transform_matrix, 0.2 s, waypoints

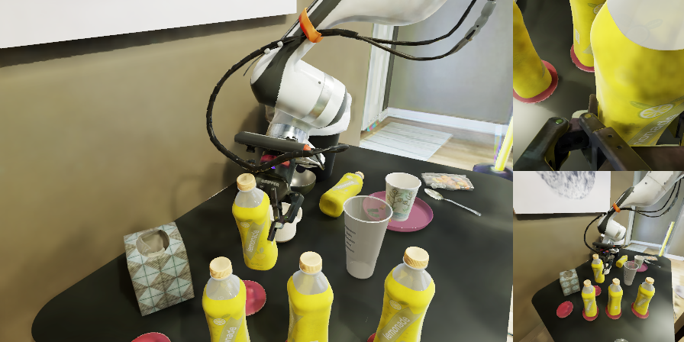R 578 199 159, -15 68 -71, 97 22 2, 61. Camera 219 573 564, 61 -65 -46, -75 -66 -5
matrix: -0.172 0.974 -0.145 0.578 0.694 0.225 0.684 0.199 0.700 0.017 -0.714 0.159; gripper: 0.061

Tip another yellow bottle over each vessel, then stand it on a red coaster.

matrix: -0.099 0.987 -0.128 0.587 0.604 0.161 0.780 0.222 0.791 0.000 -0.612 0.132; gripper: 0.021
